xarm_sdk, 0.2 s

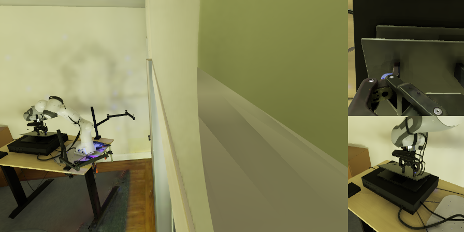R 556 -16 84, -2 7 -100, 100 7 -1, 75. Camera -1207 1595 1154, 14 -90 -41, -99 -15 0
arm.set_servo_cartesian([555.7, -16.5, 84.4, -179.1, -4.3, 94.2])
arm.set_gripper_position(762)

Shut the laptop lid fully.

arm.set_servo_cartesian([549.5, -13.1, 40.0, -179.3, -0.7, 93.1])
arm.set_gripper_position(769)
